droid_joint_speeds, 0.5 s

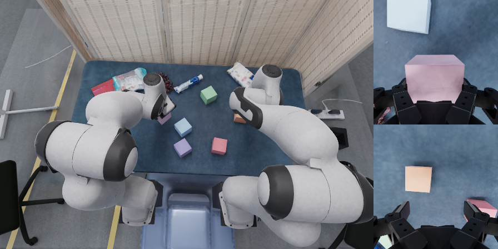R joints -3 -17 -1 -154 -1 137 45, 395 -276 202, 0 0 -100, -100 6 0, 85. L joints -11 -3 -3 -154 0 151 77, 403 154 124, 1 0 -100, -71 71 0, 64. Camera -39 12 1123, 36 0 -93, 3 -100 0

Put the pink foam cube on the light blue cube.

[-0.02, 0.39, -0.02, 0.09, 0.01, 0.29, 0.02, 0.00, -0.15, -0.10, -0.16, -0.01, -0.04, -0.08, -0.19, 0.71]
